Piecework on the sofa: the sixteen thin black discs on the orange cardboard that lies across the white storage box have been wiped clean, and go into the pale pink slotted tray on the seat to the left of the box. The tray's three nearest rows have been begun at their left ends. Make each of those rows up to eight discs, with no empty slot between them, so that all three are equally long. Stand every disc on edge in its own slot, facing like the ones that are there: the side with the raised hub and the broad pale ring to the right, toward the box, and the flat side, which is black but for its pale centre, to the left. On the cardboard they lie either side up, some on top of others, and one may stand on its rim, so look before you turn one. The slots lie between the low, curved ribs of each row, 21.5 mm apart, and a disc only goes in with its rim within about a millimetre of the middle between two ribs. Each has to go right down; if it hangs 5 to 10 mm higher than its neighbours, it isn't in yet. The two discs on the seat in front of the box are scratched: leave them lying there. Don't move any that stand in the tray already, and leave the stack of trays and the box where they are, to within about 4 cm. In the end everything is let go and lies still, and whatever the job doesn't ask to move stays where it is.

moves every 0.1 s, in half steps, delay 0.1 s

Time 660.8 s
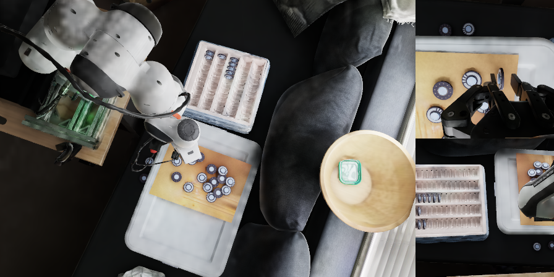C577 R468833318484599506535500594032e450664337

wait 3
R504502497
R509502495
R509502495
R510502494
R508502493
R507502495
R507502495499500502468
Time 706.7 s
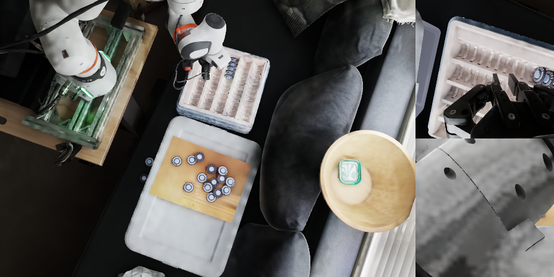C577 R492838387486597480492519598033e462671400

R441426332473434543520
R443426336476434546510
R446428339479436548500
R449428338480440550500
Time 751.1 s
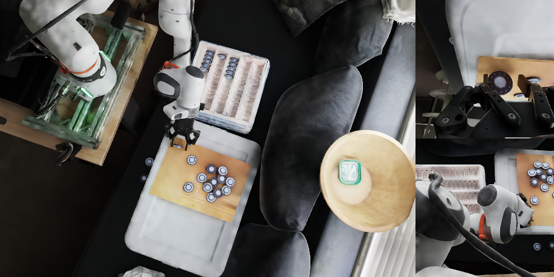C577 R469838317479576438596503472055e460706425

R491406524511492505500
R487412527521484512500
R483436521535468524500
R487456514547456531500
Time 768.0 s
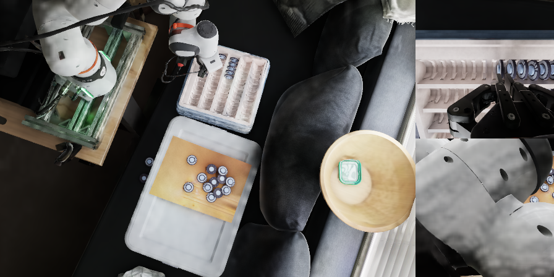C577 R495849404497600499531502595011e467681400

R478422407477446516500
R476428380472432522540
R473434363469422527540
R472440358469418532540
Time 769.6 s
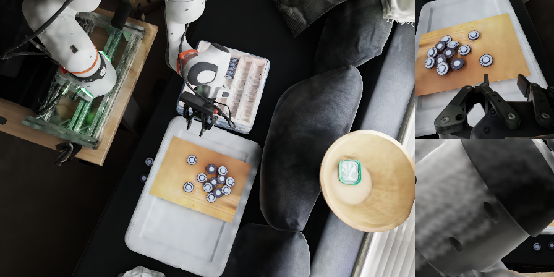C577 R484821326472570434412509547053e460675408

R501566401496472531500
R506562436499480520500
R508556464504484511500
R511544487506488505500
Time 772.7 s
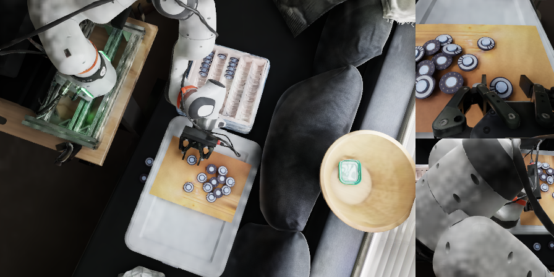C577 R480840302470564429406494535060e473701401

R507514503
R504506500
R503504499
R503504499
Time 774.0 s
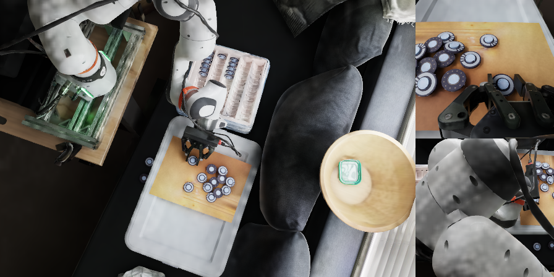C577 R482841302470564429406495535041e473702400

R496506503
R496506503
R496506503
R496506503
R496490505505500498490
R496476505511500496490
R492456507519500493490
R490436511526500492490
R482428518543500489490
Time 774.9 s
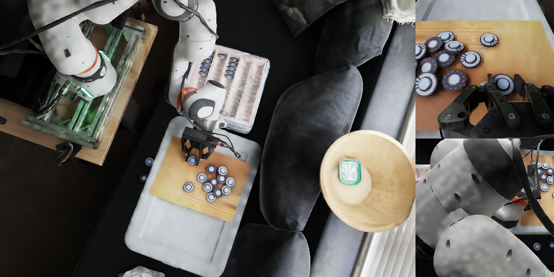C577 R482841302473568432406497535041e473698397

R473426525556500485490
R462440533574500480490
R455454538585500476490
R456466546582502477490
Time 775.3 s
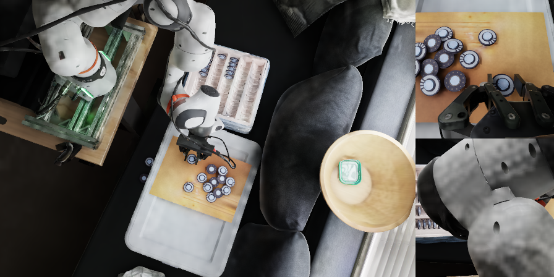C577 R479837304479587455406496535041e470684377

R472462540568498477490
R482460538559496479490
R491460538547492480490
R485470546547492485490
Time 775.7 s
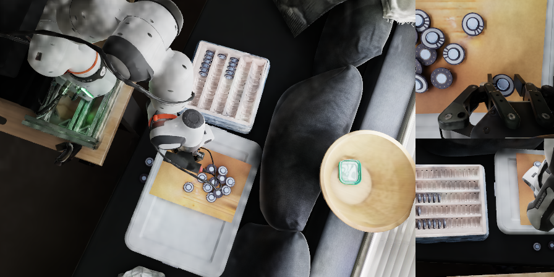C577 R475836305489598483407496537041e460672345

R483470541542490487490
R472476540545490488490
R474472532541490489490
R467478533546490487490
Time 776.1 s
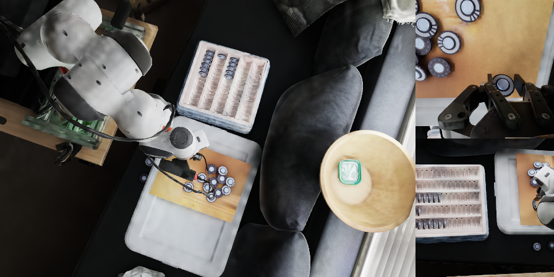C577 R475835309498600505407496537041e439668322

R473480534542490487490
R471488546553490481490
R471496555567490476490
R474500559576490472490
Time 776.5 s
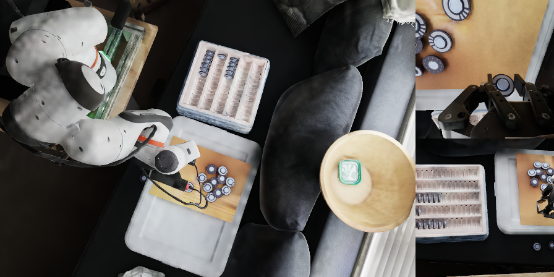C577 R470831310505596527407495536041e413671307

R483510550570490469490
R494522546560492471490
R506534547543490479490
R516538550529488485490
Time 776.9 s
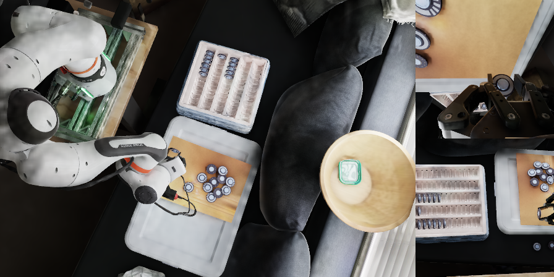C577 R464832312517582555407495537041e389683299

R520534545515486492490
R516524541505484498490
R505512536502484501490
R496504531501484503490
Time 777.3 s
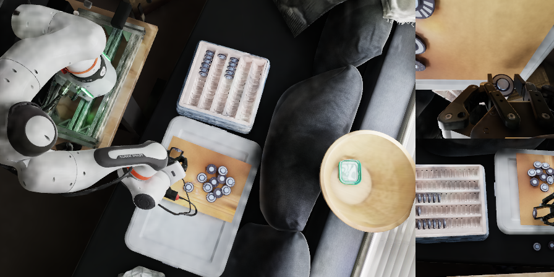C577 R468837314522577560407497537041e385693296

R492502530501484503490
R489502528501486503490
R488502530501486503490
R490502531501486503490
R488502530501486503490
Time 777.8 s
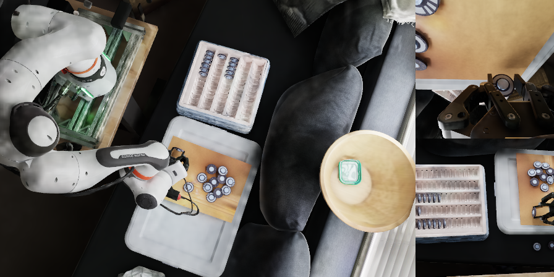C577 R468837314521577560407497536041e386693296

R487502523501488503490
R485500513501492503490
R486496502
R488494497
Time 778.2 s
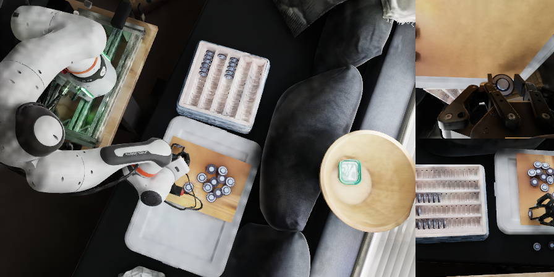C577 R468838318517576562405496531041e389693296

R493494497
R496494498
hold
hold
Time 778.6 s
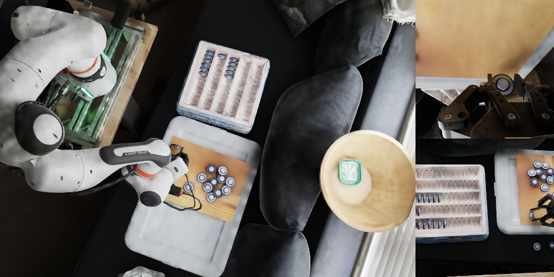C577 R466837317516577562405496530041e389692296

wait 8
R504500502
R504500502
R505500503
R504500502
R506506501
R506510501
R507514499
R508520497
R507522495
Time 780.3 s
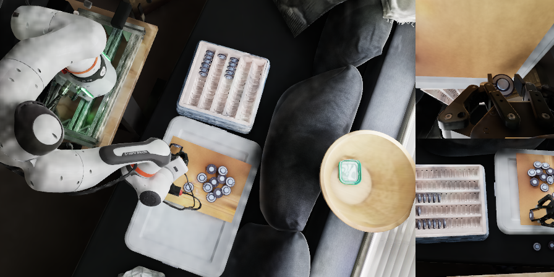C577 R466837318516576562405495530041e388692296

R506526492
R504524491
R503522490
R503520490
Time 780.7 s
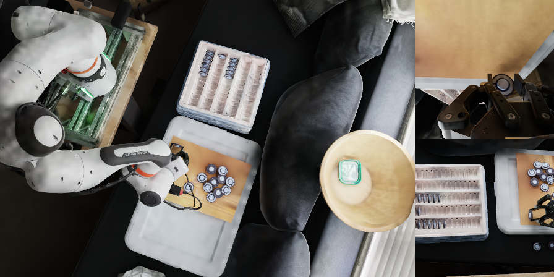C577 R467838318517576563405496531041e388694296

R503518490
R502516492498498499514
R503512495498498499514
R502508496498498499514
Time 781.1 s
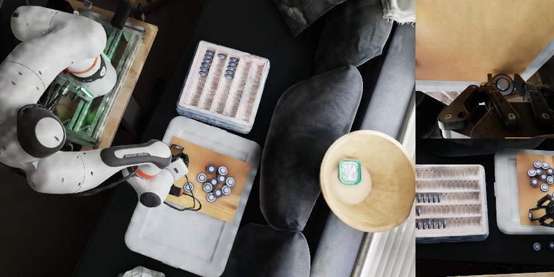C577 R467840317517576563405496531046e389695295

R501506498497500501508
hold
hold
hold
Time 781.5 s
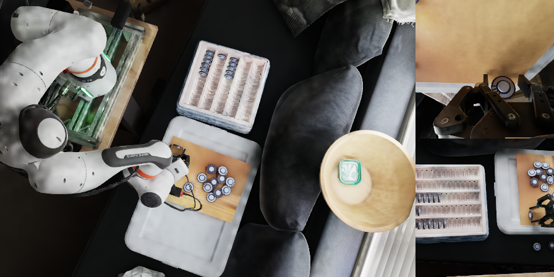C577 R467841317517576562405496531055e389695295

hold
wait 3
R496478500
R496458498
R494430495
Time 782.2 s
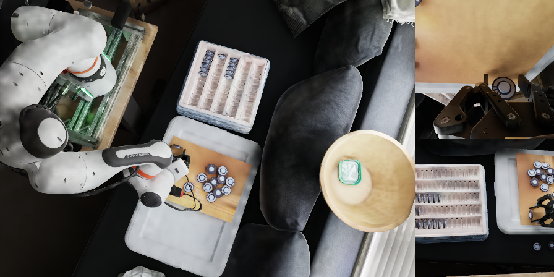C577 R467840317517577562405496531055e389694296

R494402495
R490394497499510511500
R486398502497520521500
R485424508493536537500
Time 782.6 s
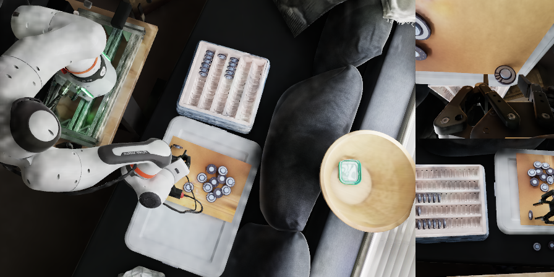C577 R469832314518578560406497533055e389688297

R487446514487548549500
R493468514483560558500
R495482515478568565500
R495486511473570565500
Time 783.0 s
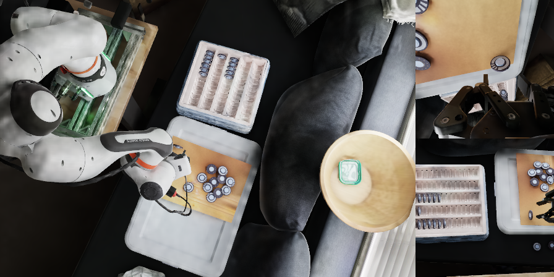C577 R469826316512585551422477558055e398674303

R495486506471572561500
R495482502469574556500
R494480499467576551500
R491480500466578548477
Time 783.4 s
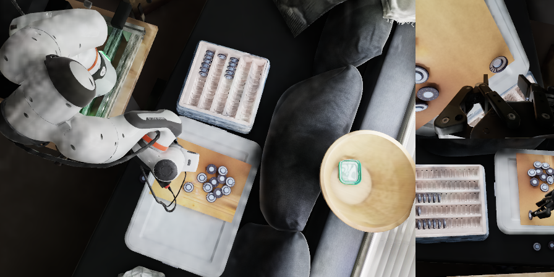C577 R470827317503593537451469581055e416666311

R491480500465580545477
R494482504463582540480
R496482505460582536490
R495486506461578530500
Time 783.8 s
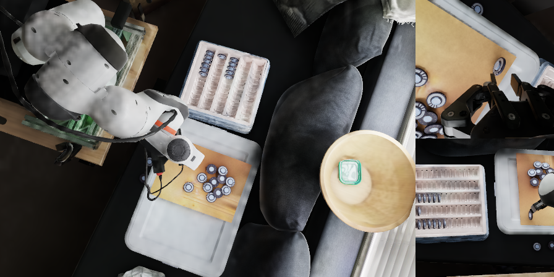C577 R471826316491598518497481598032e435660326

R494492508463574527500
R489504508473558518500
R486514507481544513500
R479528501490526506500
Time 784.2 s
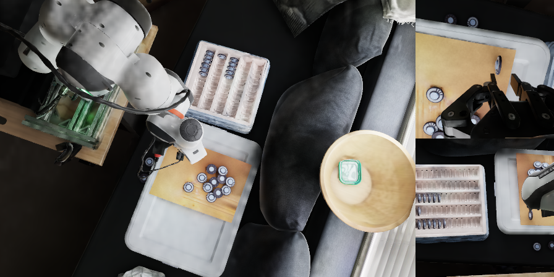C577 R472826317485599506524498597032e446658338

R474540499498514504500
R473544500501508503500
R477544502503508504500
R484536501504506502500
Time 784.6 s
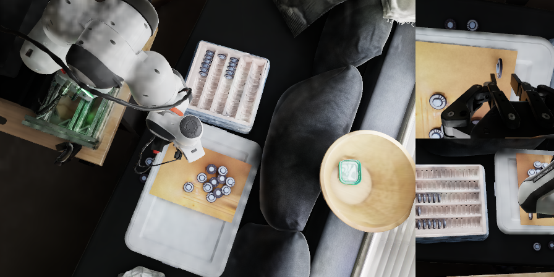C577 R470829318484599504529501596032e449660340

R489530499504506502500
R492522498502506501500
R494516499502506501500
R494512499502506501500
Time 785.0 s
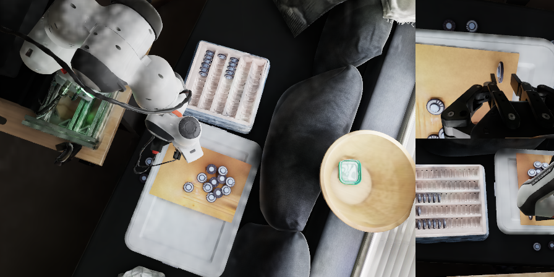C577 R469832318484599504529501596032e451663339

R494510499503506504500
R494510499503506504500
R494510499503506504500
R493508501503504504500
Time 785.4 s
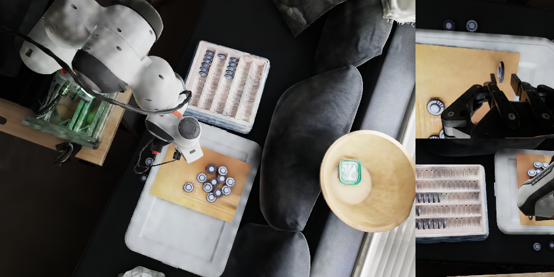C577 R469832317484599504530501595032e451663339

R496504503
R500502504
R502498505
R502498505
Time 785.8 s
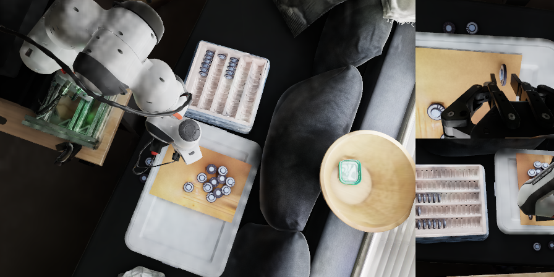C577 R469834317483598505531500595032e451664338

R502498505
R501498503
hold
hold
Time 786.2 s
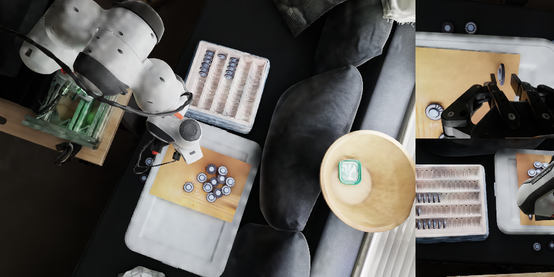C577 R469834318483598506531500595032e451664338

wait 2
R500498500500500500468
R500498500500500500468
R500498500500500500470
R500498500500500500481
